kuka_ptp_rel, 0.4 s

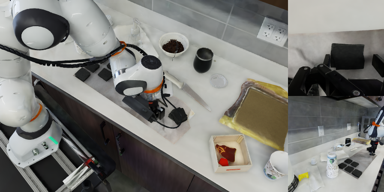R joints -27 15 -3 -145 0 161 -36, 391 -234 10, -1 -1 -100, -8 100 -1, 75. Camera -50 -661 1043, 39 41 -82, 72 -69 0

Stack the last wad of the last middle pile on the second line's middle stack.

PTP_REL {A1 1.05, A2 -0.05, A3 -0.97, A4 -0.05, A5 0.79, A6 -0.01, A7 -0.64}
